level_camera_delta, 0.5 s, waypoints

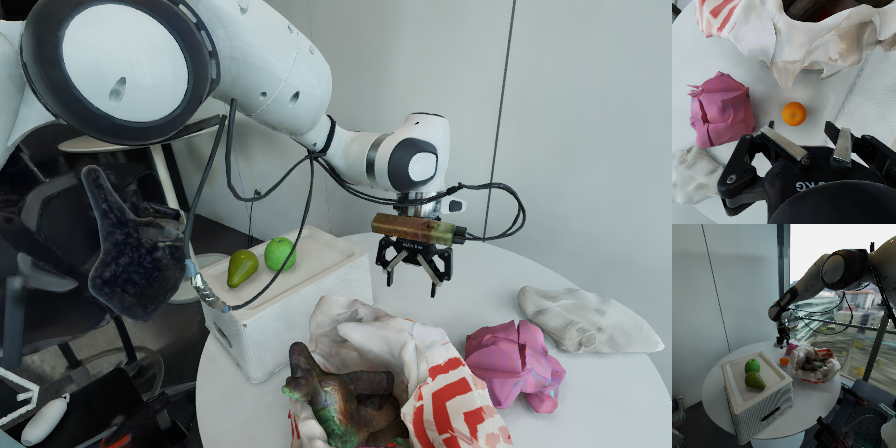R 122 432 557, -10 98 -15, -89 -2 46, 88. Camera 596, -3 43 90, 100 8 0

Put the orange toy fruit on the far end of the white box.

R496628504504499503499
